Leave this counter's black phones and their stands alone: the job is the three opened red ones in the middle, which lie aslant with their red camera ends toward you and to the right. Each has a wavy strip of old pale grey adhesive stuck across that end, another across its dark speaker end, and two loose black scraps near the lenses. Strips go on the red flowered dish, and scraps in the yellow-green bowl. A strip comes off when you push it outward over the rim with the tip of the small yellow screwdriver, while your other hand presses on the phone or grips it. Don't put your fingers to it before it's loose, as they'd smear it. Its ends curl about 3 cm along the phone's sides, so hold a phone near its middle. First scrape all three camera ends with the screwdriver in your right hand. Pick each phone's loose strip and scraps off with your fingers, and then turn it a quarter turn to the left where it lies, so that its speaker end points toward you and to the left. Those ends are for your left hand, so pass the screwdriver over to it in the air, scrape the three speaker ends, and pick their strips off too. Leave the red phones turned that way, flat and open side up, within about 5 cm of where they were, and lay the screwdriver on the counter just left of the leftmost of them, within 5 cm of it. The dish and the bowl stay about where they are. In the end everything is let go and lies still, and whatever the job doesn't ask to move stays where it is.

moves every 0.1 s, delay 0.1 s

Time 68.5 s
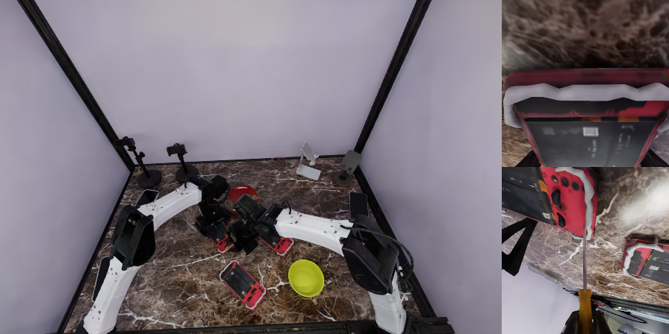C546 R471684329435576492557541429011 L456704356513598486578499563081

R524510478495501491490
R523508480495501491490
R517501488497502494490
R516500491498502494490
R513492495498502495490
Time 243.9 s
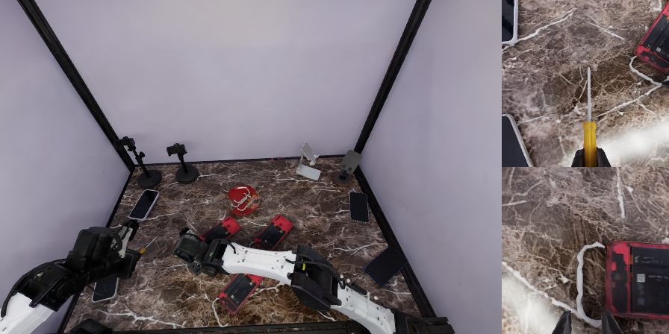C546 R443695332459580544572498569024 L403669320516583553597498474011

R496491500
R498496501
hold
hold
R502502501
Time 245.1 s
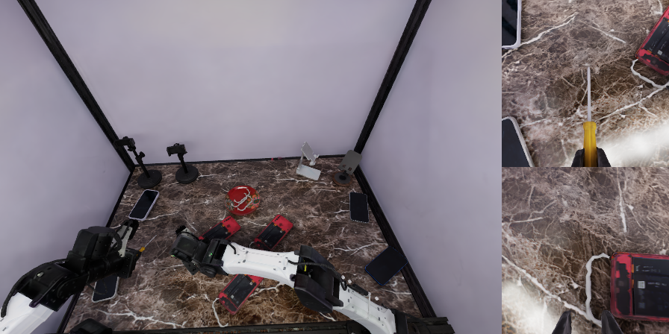C546 R441690332456577545572500570024 L403669321515583554597499474011

R502504500
R501504500
R501503500
R501503500
R495512508500498499500
R489520515499497498500
R484528518500497500500
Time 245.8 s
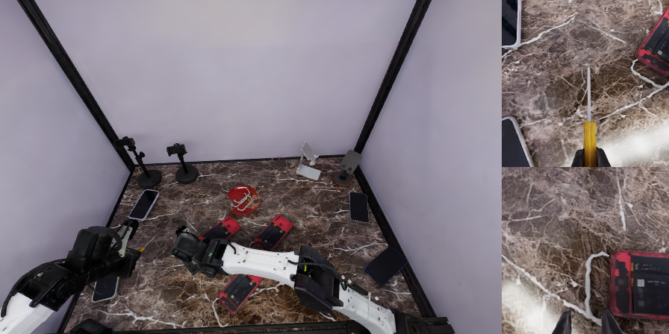C546 R439689333455577546572500570024 L403669321515583554597499474011

R485540518500497499500
R495546511499497496500
R495537505499497498500
R494523501499496500500
R493515500500496501500
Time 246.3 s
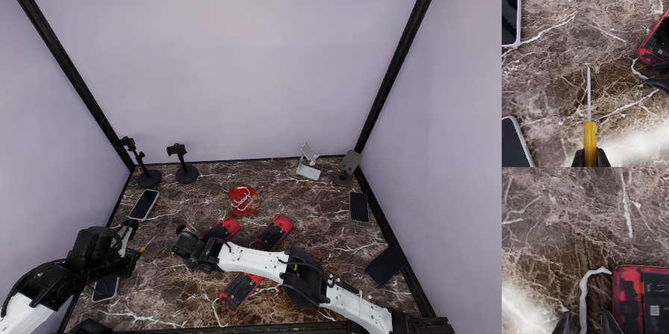C546 R438699337457578546572499569024 L403669321515583554597499474011

R495516500500496500500
R497518500499497499500
R498518499499497499500
R498519499499497499500
R498519499499497499500
R499519499499497499500
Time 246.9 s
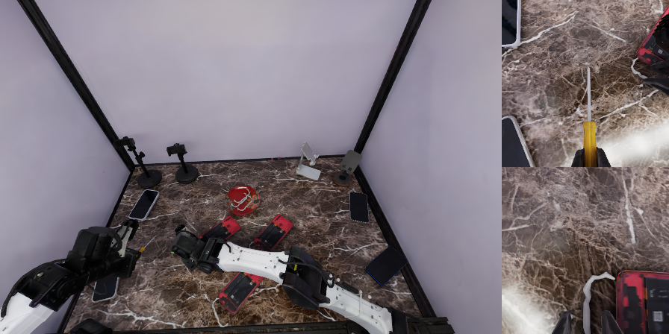C546 R436698337456577546572500569024 L403669321515583554597499474011

R499520498499497498500
R500518499499497498500
R499513500
R500507500
R500502501
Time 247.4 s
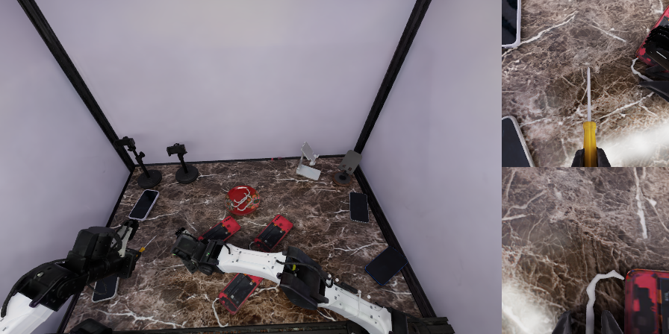C546 R436703337455578544570500571024 L403669321515583554597499474011

hold
hold
hold
hold
R500499500500501500476
R500499500500501500476
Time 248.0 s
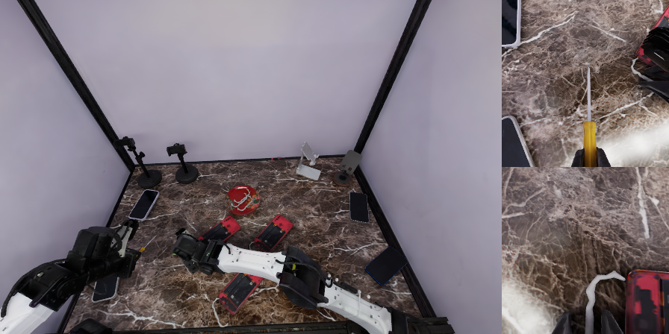C546 R436703337455578544570500572018 L403669321515583554597499474011

R500499500500500500488
hold
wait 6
R501476501
R502452502
R513439517
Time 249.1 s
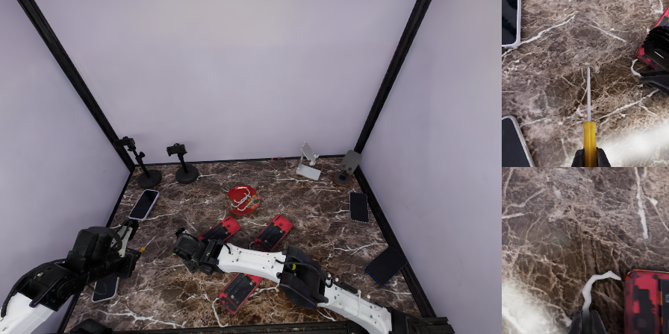C546 R436701337455578544570500572005 L403669321515583554597499474011

R526437532501501501496
R546462549
R557471562501501499496
R557473566503499502496
R549471566505497505496
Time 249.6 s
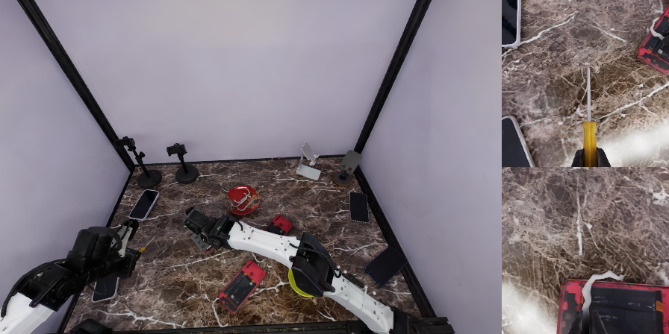C546 R449692353459580543572499569005 L403669321515583554597499474011

R540468564507496508496
R536467562508495508496
R537469561507494508496
R538469562507494507496
R535478557507494507496
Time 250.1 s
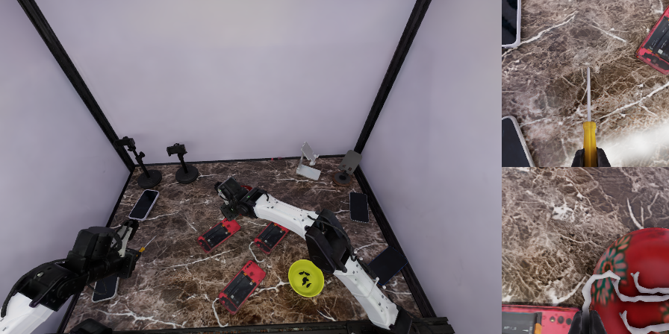C546 R469692380459579545574500568005 L403669321515583554597499474011

R528488551507495506496
R512506532507494505496
R500523517505494504496
R490526503504494503496
R489524497502495502496
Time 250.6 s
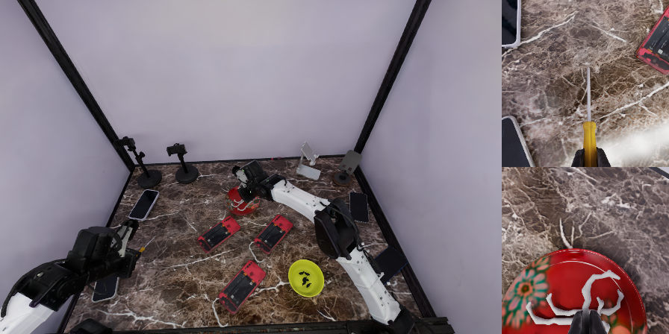C546 R481692397455575548573501568005 L403669321515583554597499474011

R490512498502497502496
R490500500503497503496
R491497500503497502496
R492498498502497502496
R493499498502498501496
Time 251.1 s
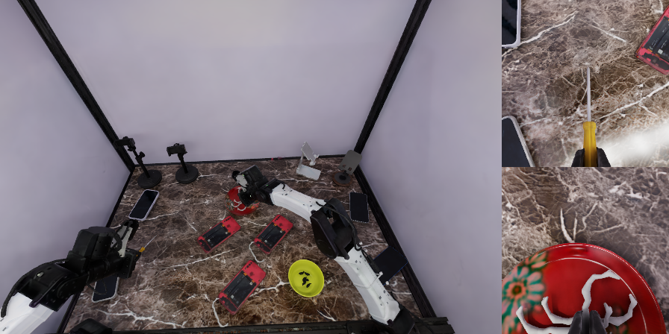C546 R481697397453575547572501569005 L403669321515583554597499474011

R493499498502498501496
R494500497
R495501497
R496501496
R497499498
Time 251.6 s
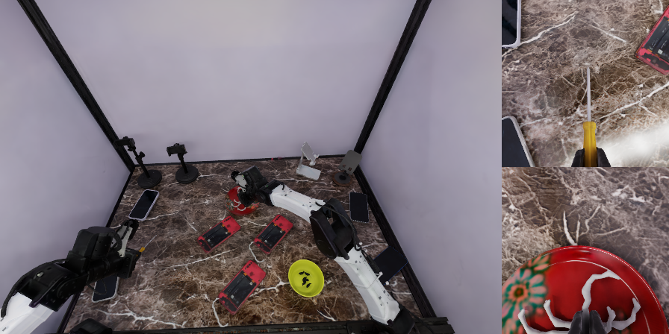C546 R479697397452574548571501570005 L403669321515583554597499474011

hold
hold
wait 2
R501499501500500500521 L512500510505497499490
R501499500500500500521 L525500520510493499490
R501499500500500500518 L538509532515489498490
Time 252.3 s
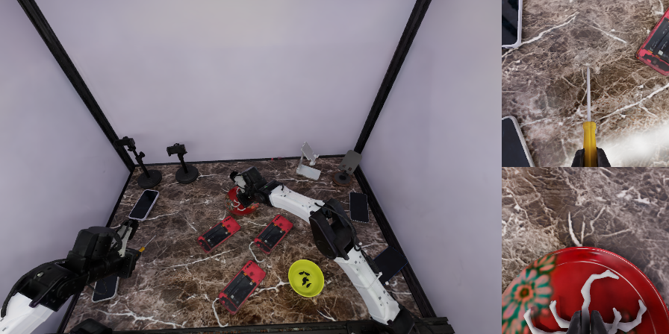C546 R479697397452573548571501571024 L405668322515581557597499475011

L544519541519485497490
R502477494499501500500 L540529546520480496490
R504456487499502500500 L538528547523479495490
R509458463497505498500 L535525546524480494490
R512459442497508498500 L533524543525481492490
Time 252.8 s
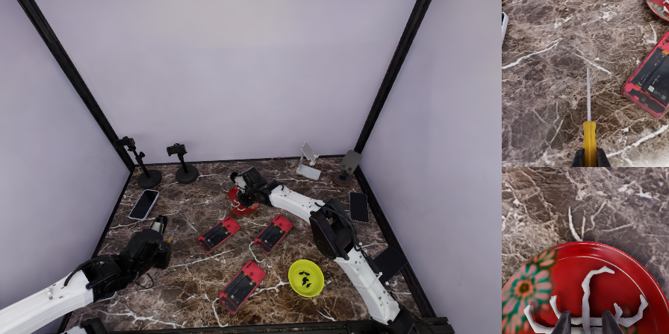C546 R480697395453575546571501571025 L421679334508573568599505484011

R515467423496511498500 L522528532521485493490
R514474420497513499500 L513533522517488493490
R516482424498516499500 L505525513513491494490
R520487427499518499500 L502517509511493495490
R522488429499520498500 L501514505509495496490
